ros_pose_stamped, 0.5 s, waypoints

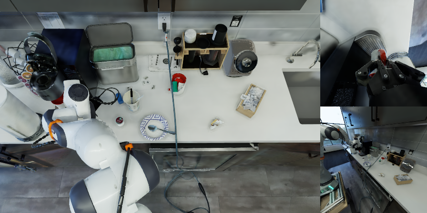R 599 419 134, 26 46 -85, -88 48 -1, 18. Camera 143 -49 1061, 45 2 -89, 3 -100 0
pose: {position: {x: 0.5992, y: 0.4192, z: 0.1340}, orientation: {x: -0.493, y: 0.825, z: 0.137, w: 0.241}}
gripper: {position: 0.0178}

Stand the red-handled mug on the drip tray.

pose: {position: {x: 0.6189, y: 0.4445, z: 0.1124}, orientation: {x: -0.495, y: 0.824, z: 0.143, w: 0.234}}
gripper: {position: 0.0000}
